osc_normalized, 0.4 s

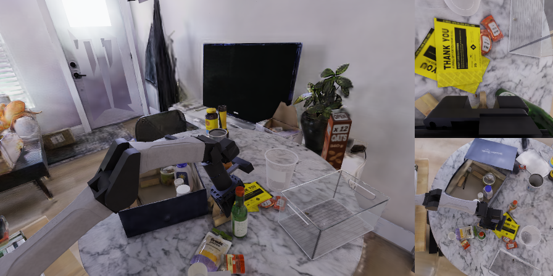R 522 -148 29, 20 -36 -91, -42 -87 26, 13. Camera 131 -427 554, 67 58 -45, 63 -78 -6

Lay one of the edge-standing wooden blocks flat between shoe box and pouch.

[-0.004, -0.002, -0.004, 0.001, 0.004, 0.000, 1.00]
